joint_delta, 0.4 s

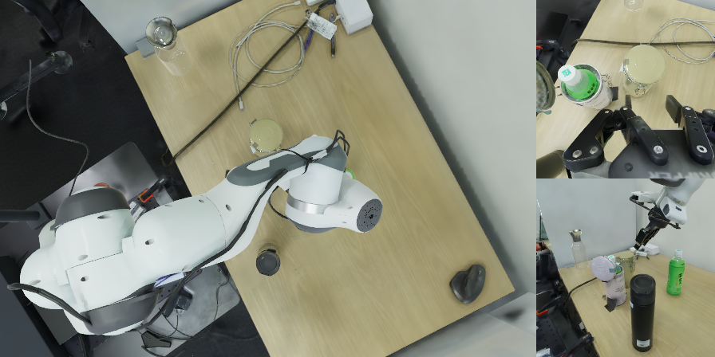R joints -11 16 -8 -117 35 110 39, 521 -46 233, -9 58 -81, 98 19 2, 53. Camera 399 -127 1361, 4 6 -100, 81 -58 0

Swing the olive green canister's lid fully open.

R501517499515500508529501
